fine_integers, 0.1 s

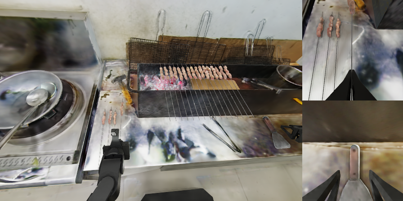R 468 -535 89, 77 1 -64, 1 -100 0, 50. L 439 367 83, 71 1 -71, 0 -100 -1, 2. Camera 277 270 667, 55 -9 -83, -7 -100 7
46784,-53514,8928,-28436,-228,-13315,4963,43887,36732,8333,-28956,26,-11978,154

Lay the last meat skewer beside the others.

46788,-53514,8918,-28442,-231,-13308,5002,42806,36590,4716,-29144,-129,-11469,0
